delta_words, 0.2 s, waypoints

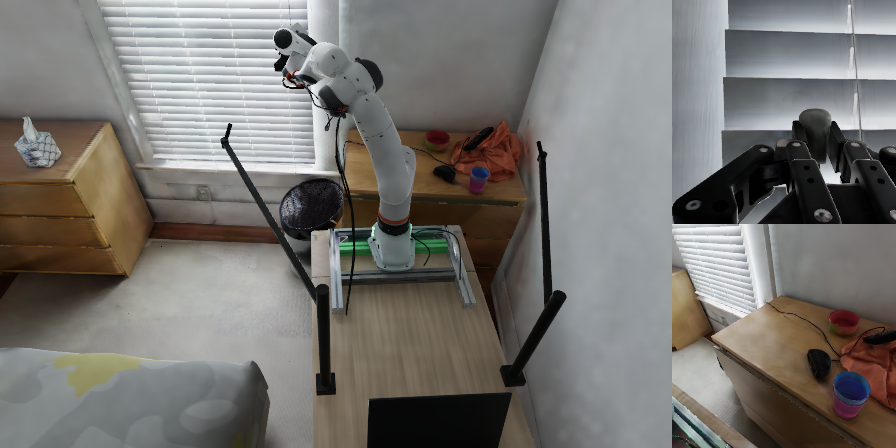R -189 850 1935, 1 50 86, -100 -1 2, 21. Camera 1310, 0 71 71, 100 0 0

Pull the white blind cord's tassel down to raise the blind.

R right 5 down 37 near 6 tipnear 2 cw 1 tipright 1 close 21
